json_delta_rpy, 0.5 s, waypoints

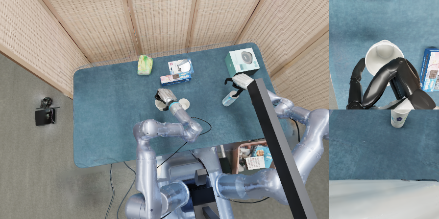R 480 -303 169, -14 55 -83, 96 29 3, 77, tips -23 81 133, -33 143 143, -36 73 93, -45 82 72, -60 80 61. L 449 106 201, 0 0 -100, 100 6 0, 73, tips 33 78 131, 46 140 137, 41 79 82, 52 86 67, 65 83 53. Camera 139 135 1113, 28 -4 -96, -15 -99 -1

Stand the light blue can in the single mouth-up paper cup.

{"right": {"position": {"x": -10.5, "y": -31.0, "z": 7.3}, "rotation": {"roll": -6.0, "pitch": -0.6, "yaw": 2.5}, "grip": 0.82, "thumb": {"thumb_x": 0.1, "thumb_y": 0.5, "thumb_z": -0.4}, "index": {"index_x": -0.1, "index_y": -0.8, "index_z": 0.1}}, "left": {"position": {"x": -1.0, "y": 14.7, "z": -0.4}, "rotation": {"roll": 0.1, "pitch": 0.0, "yaw": 2.0}, "grip": 0.67, "thumb": {"thumb_x": 0.2, "thumb_y": -0.8, "thumb_z": 0.6}, "index": {"index_x": 0.0, "index_y": 0.3, "index_z": 0.0}}}
